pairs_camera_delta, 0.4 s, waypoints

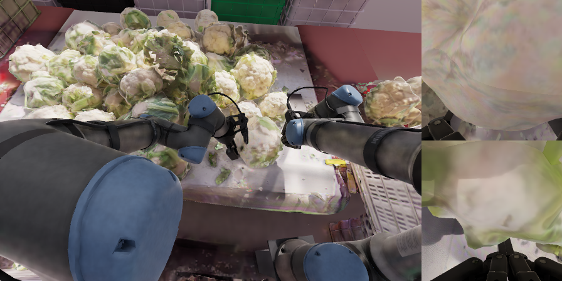R 293 13 827, -41 48 78, -11 -87 48, 1. L 109 27 811, 46 41 79, 7 87 -49, 88. Camera 760, 4 -49 -87

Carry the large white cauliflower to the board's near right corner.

R: position x=+0 y=-10 z=-15 rotation rx=+0.0 ry=-0.3 rz=-0.3 grip=-1 | L: position x=+2 y=-11 z=-16 rotation rx=+0.2 ry=+0.0 rz=-0.4
